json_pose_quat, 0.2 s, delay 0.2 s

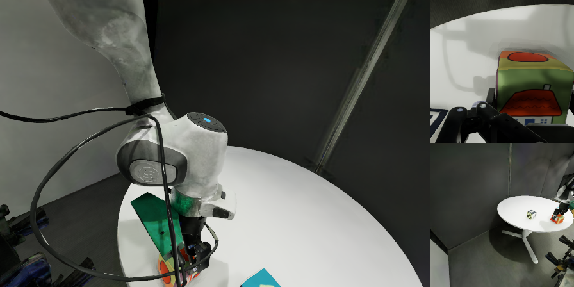R 413 -303 60, 0 -1 -100, 31 95 -1, 84. Camera 126 -474 524, 80 42 -43, 54 -82 20
{"arm": {"position": [0.413, -0.303, 0.060], "rotation": [0.001, -0.157, -0.988, 0.003], "gripper": 0.084}}

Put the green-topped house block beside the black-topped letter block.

{"arm": {"position": [0.414, -0.304, 0.060], "rotation": [0.000, -0.156, -0.988, 0.004], "gripper": 0.044}}
